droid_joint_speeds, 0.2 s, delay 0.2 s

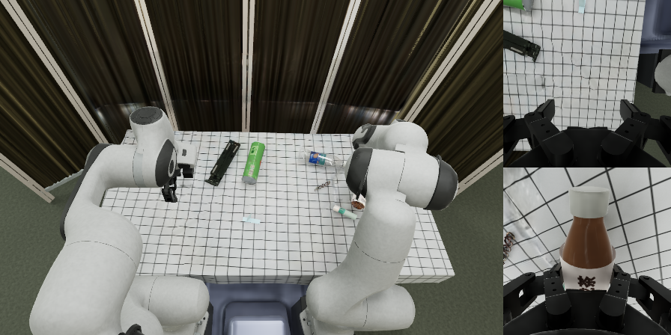R joints -5 29 -21 -115 15 120 -53, 470 -453 71, -30 19 -94, -45 -89 -4, 53. L joints 0 -41 1 -153 1 112 44, 331 257 320, 0 1 -100, -100 -2 0, 85. Camera -107 29 1114, 55 -1 -84, 1 -100 2

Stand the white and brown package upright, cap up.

[-0.03, 0.00, 0.02, 0.01, -0.01, -0.02, 0.00, 0.85, 0.00, 0.00, 0.00, 0.00, 0.00, 0.00, 0.00, 0.00]
